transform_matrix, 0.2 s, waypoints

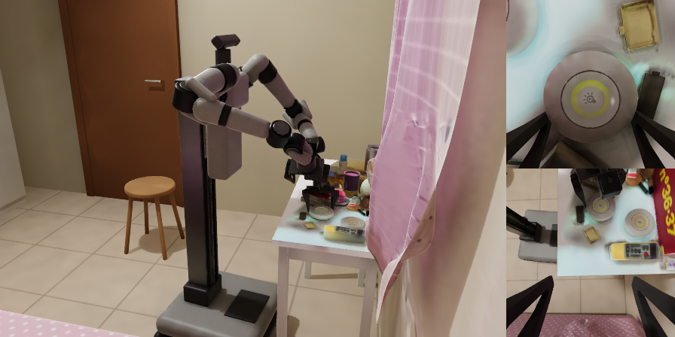R 440 -245 223, -5 57 -82, 100 8 0, 88. L 438 -12 23, 13 -33 -94, -93 -38 0, 89. Base. Camera 732 -1479 728, -34 87 -34, 93 36 0
right matrix: -0.068 0.997 -0.047 0.440 0.819 0.083 0.568 -0.245 0.570 0.000 -0.822 0.223; gripper: 0.088
left matrix: 0.355 -0.926 0.130 0.438 -0.865 -0.378 -0.330 -0.012 0.354 0.005 -0.935 0.023; gripper: 0.089
base: 0.000 0.000 0.000

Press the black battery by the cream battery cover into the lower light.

right matrix: -0.068 0.997 -0.047 0.440 0.819 0.083 0.568 -0.245 0.570 0.000 -0.821 0.223; gripper: 0.090
left matrix: 0.354 -0.926 0.130 0.438 -0.865 -0.377 -0.330 -0.011 0.355 0.005 -0.935 0.022; gripper: 0.090
